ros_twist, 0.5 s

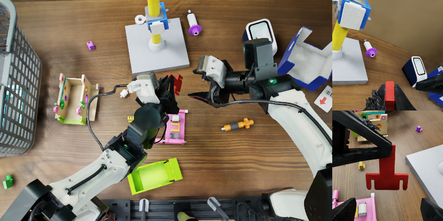R 333 -44 192, 21 83 -52, 97 -23 3, 67. L 340 30 204, 91 -36 -19, -21 -82 53, 8. Camera 44 41 903, 29 0 -96, -2 -100 0

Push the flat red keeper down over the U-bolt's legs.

right_twist: {linear: {x: 0.017, y: -0.089, z: 0.059}, angular: {x: 0.14, y: -0.08, z: -0.31}}
right_gripper: {position: 0.095}
left_twist: {linear: {x: 0.079, y: -0.023, z: 0.091}, angular: {x: 0.15, y: -0.03, z: 0.15}}
left_gripper: {position: 0.000}
